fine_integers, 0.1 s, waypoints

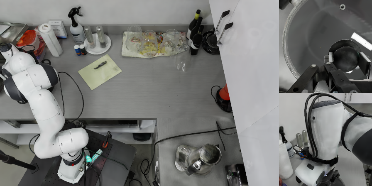R 360 527 150, 3 1 -100, -62 -79 -3, 46. Camera -122 -452 1474, 42 16 -89, 35 -94 0
36024,52715,14972,-29516,10164,-354,4595

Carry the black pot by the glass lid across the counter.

33789,47084,15647,-29775,10194,-30,515
